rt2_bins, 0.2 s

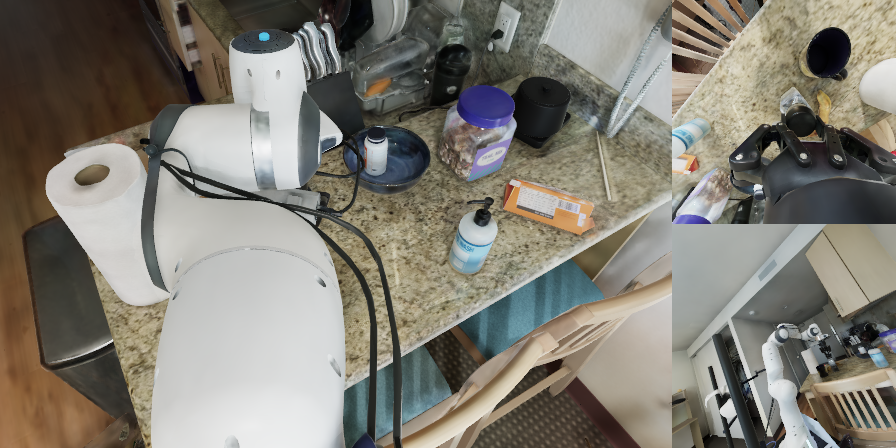R 597 70 161, 0 0 -100, 20 98 0, 52. Camera 127 -25 788, 61 2 -79, 3 -100 0

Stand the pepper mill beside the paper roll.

0 128 128 128 128 128 128 220
